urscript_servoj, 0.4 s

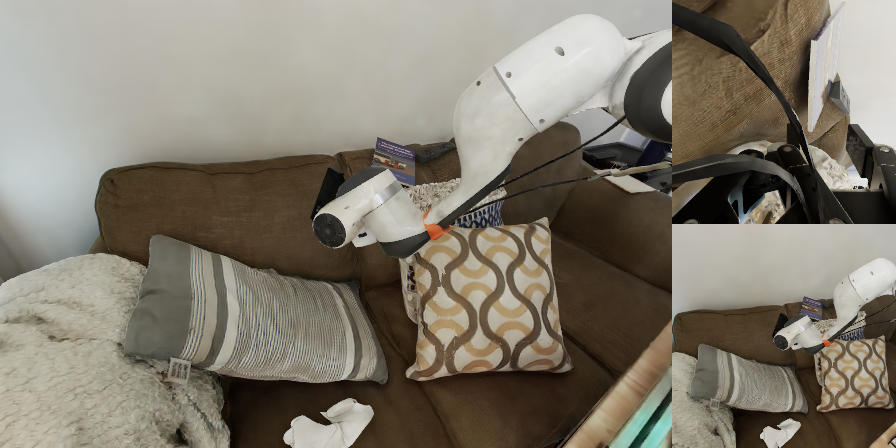R joints 30 58 3 -81 -86 102 -120, 722 177 541, 58 -78 -24, -3 -32 95, 41. Camera 144 674 947, 69 -45 -57, -51 -86 5
servoj([0.5263, 1.0093, 0.0564, -1.4145, -1.5042, 1.7725, -2.0942])
rq_move(137)

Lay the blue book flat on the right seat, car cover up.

servoj([0.4803, 1.1178, 0.0232, -1.2331, -1.4945, 1.7534, -2.1122])
rq_move(135)
